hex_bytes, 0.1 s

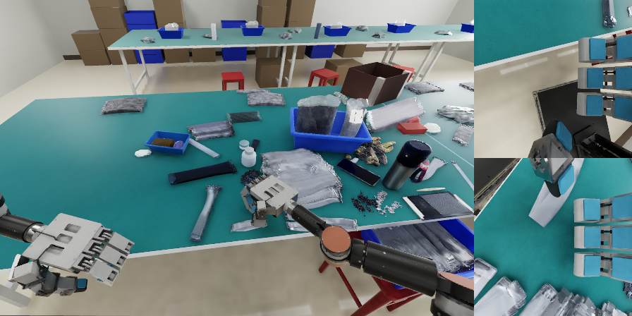R 63 632 416, -3 100 -6, 9 -6 -99, 13, tips -98 -71 132, -87 -92 122, -62 -109 119, -37 -125 115. L -348 571 185, 3 100 4, 95 -4 31, 18, tips -99 69 133, -89 99 125, -63 115 123, -35 126 115. Base. Head 0 41. Camera 652, 0 66 75, 100 -1 0

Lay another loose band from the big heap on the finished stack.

7FF7FE814800800800E5A800800800800800800800800800800800800800800800800800800DEB800800800800800800800800800800800800800800800800800
